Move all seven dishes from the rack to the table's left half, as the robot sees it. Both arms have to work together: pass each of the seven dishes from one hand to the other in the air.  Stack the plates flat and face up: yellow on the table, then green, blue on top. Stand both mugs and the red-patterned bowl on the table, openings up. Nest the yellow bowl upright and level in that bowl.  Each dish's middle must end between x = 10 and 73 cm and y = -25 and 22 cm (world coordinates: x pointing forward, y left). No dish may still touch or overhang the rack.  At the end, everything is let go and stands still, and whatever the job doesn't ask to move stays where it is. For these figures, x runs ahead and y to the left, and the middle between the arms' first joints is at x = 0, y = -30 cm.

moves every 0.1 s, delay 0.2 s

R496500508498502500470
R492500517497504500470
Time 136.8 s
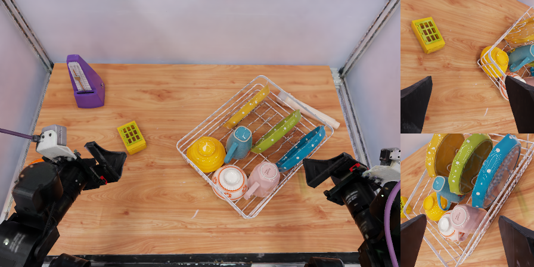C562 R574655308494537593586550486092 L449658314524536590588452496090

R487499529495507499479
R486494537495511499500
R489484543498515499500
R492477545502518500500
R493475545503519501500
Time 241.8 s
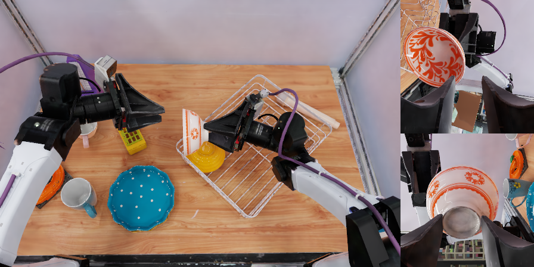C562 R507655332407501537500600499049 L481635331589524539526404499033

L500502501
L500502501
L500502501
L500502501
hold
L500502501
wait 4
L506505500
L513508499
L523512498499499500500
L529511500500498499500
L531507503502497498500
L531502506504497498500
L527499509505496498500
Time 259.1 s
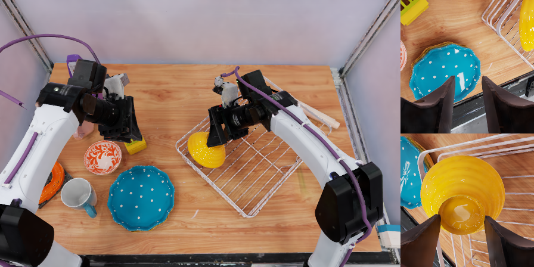C562 R514685339434573516570552549056 L462671334546584529589455492033

R485451492492509532490 L519448492502497479500
R485451493492509532490 L519448491502497479500
R486451494492509531490 L519447491503497478500
R487450494493509531490 L519446493504497478500
R488449494493509531490 L519445495505497478500
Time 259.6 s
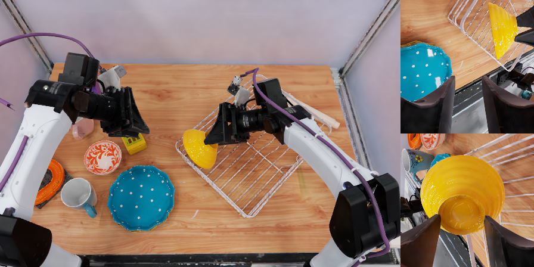C562 R511678336418554519557577529056 L469660333560574529578438497033

R489447494494509531490 L519444496505497478500
R490446495495509531490 L519444497505497478500
R490445496496509531490 L519444497506497478500
R491445497496509531490 L518444496506498478500
R492444496496510531490 L518446495507498479500
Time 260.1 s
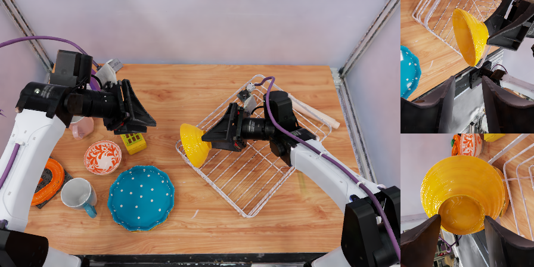C562 R508672333409532527535593509056 L474649333572561532564423502033

R493445496497509529490 L517451493506499480500
R494446496499509527490 L516457493504499482500
R494451498502506520490 L512466493504500486500
R495458498505504514490 L509473494504502490500
R497465498506502509490 L506479492504503493500
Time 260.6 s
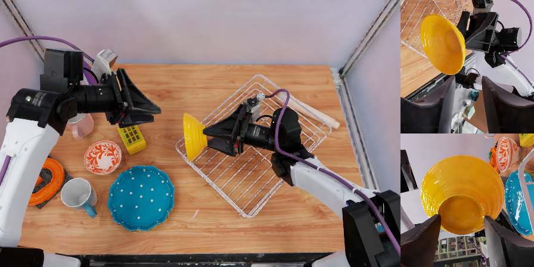C562 R507664333407510536509599494056 L478637334580546538548412503033

R498472498506502506490 L505481492505503495500
R498476497506501505490 L504483492505503496500
R498479497506501504490 L504484492505502497500
R498482497505501503490 L503485492504502497500
R499487498504501502490 L502489493504502498500
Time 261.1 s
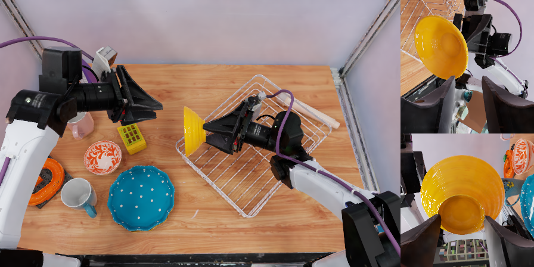C562 R506658333407504537502600496056 L479635333582542538545410502033

R499494500 L501494497
hold
R500503502 L500503502
R500503501 L500504502
R499503501 L500504502
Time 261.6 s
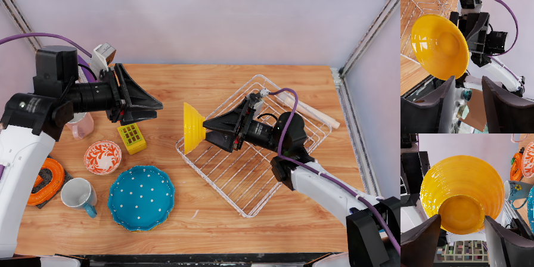C562 R506654332408500538500600500056 L480631331584538538542409498033

R500503501 L500504502
R500503500 L500503502
R499503500 L500503502
R499503500 L500503502
R500503500 L500503502
R500503501 L500503502
R500503501 L500503502
R500503501 L500502501
R500503501
R500503501
R500503501
R500502501
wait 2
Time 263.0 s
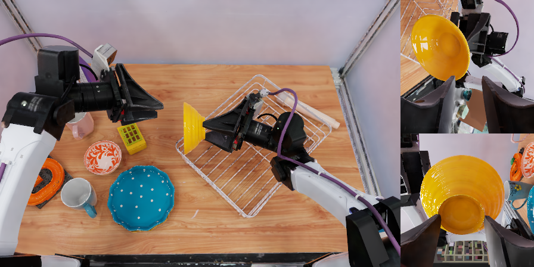C562 R506655332408500538500600500056 L480632332584539538542409499033

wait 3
L507504500
L514507501499499500500
L523512502
L528513504
L530513507500496499500
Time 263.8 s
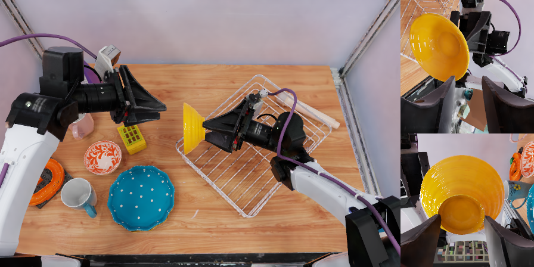C562 R506655332408501538501600499056 L484634331584540536544410499033

L530511510501495498500
L528510511501495498500
L525509513501495498500
L516505513500495498500
L508503511500495498500
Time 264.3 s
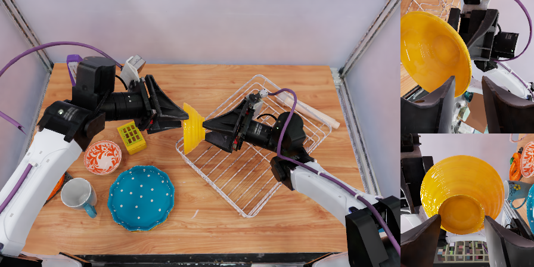C562 R506655332408501538501600499056 L495640330584541536545410499033

L502500509500496498500
L500499507501497498500
L501498505501498498466
L500498505500498498466
L500499504500498498478
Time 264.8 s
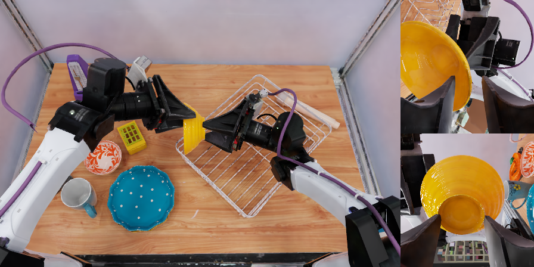C562 R506655332408501538501600499056 L497641332583541538544410500022

L501496502500499498495
L502496501500499498495
R499498499 L501495501500500498495
R499499499501499500536 L500491501501500497495
R499501499500499500536 L498486501502500496495
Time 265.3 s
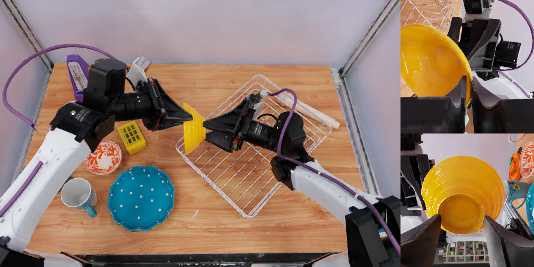C562 R506656333408502539501600498056 L497642333582542539545411501005

R499503499499499499534 L498484501503501496495
R499505499 L499484498505502497500
R510505499 L499486496505503498500
R520506499 L498486496505503498500
R533507498502500498500 L491495497504502504496
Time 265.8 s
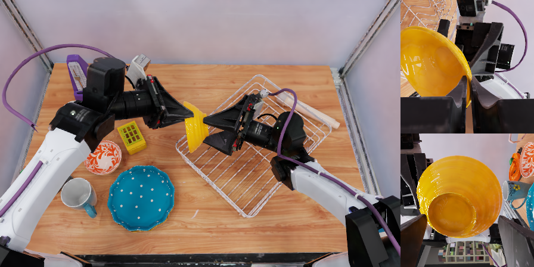C562 R506656333408501539501600498090 L498640334583538541541409502004

R543507497505500496500 L483503498503502511496
R536507492512500494500 L472513500501500519496
R523504487519499492500 L464521503501499526496
R511505484523498490500 L459531503499499530496
R506508485524498490500 L456540501497499533496
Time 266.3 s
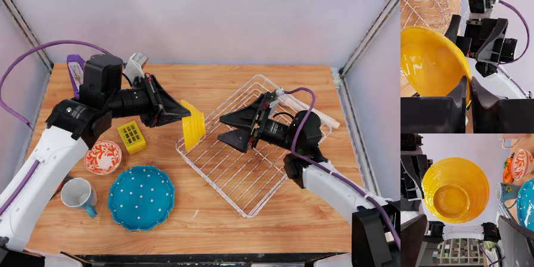C562 R518656334409501541504600507090 L494640335579544542548412501004

R506508488526500489500 L454543499496499535496
R506507489527500490500 L452542498496500536496
R506505489528501490500 L450539497497500536496
R506503490529501490500 L449537497497500536496
R506503490529501490500 L447536496496500536496
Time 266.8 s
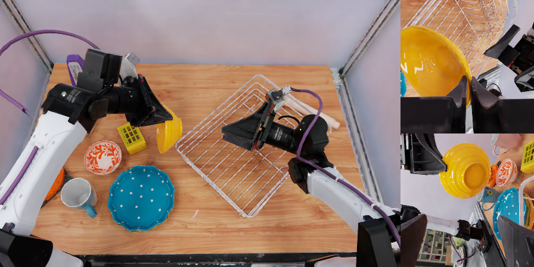C562 R519657331408499540514592536090 L482653338558569542574433507004

R506503491529501490500 L446534496496500536496
R506504491528501490500 L446533496495500536496
R506504490528501489500 L444531496495501537496
R506504490528501489500 L444530496495501537496
R505504490529501489500 L444528496494501537496
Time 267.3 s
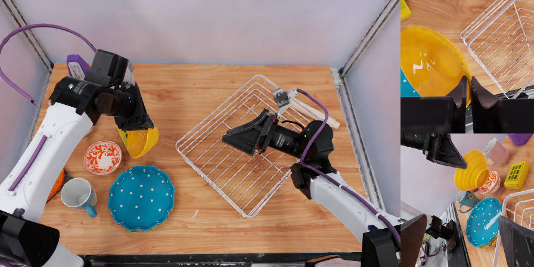C562 R520656329408495539524573565090 L469666340529587541592463513004

R505506490528501490500 L444527495494501537496
R504507491527501490500 L445528493493501538496
R504507490527501490500 L447529491492501538496
R503505490526501490500 L449530489490501538496
R502505491521500492500 L459523488491502531496
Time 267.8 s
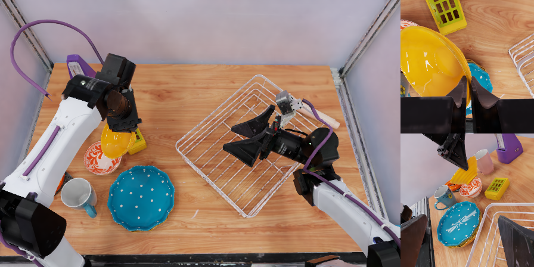C562 R521655327408491539531544584090 L455676343496592539598496519004

R502506491518500493500 L465519488491503529496
R502508492515500493500 L468515488492503527496
R502509492513500494500 L470513490492503526496
R502507492512500494500 L473512490492504524496
R501508492510500495500 L476510490492503522496
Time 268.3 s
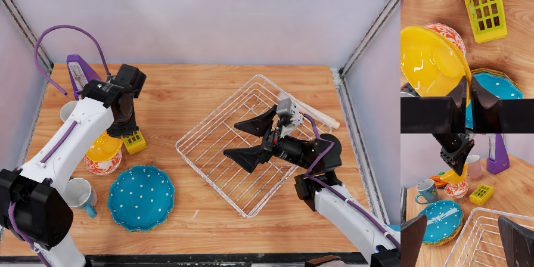C562 R522654326408489537534519592090 L447685342473590535596521521004

R501509492508500496500 L480508490493503520496
R501509492506499496500 L482506490493503519496
R501509493505499496500 L483507489492503519496
R501508493505500496500 L483506489492502518496
R501508493504500497500 L483504488493502517496
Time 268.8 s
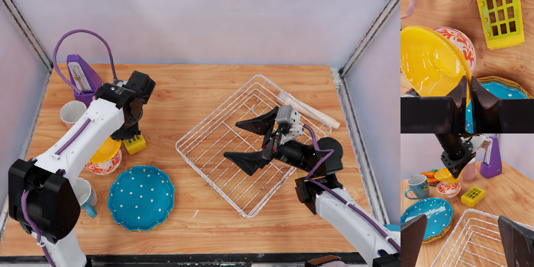C562 R522654325407488535535505594090 L446690343462587533592533520004

R501509494 L483500488493502515496
R501511494 L483497488494502513496
R501511495 L484496488494502512496
R501511495497500499500 L484496488494502511496
R501511495497499499500 L484496488493502511496
